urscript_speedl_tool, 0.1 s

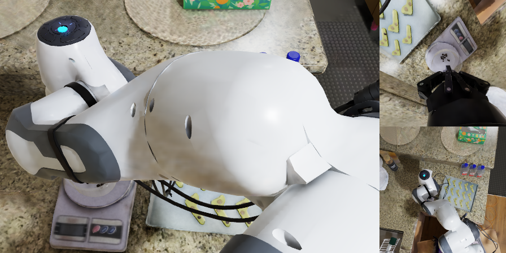R -184 702 441, -7 100 6, -75 -2 -66, 0. Camera 812, 2 80 60, 100 -2 0

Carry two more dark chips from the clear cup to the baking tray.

speedl(in_tool([0.006, 0.002, 0.002, 0.00, 0.00, 0.00]), a=5)
rq_move(255)
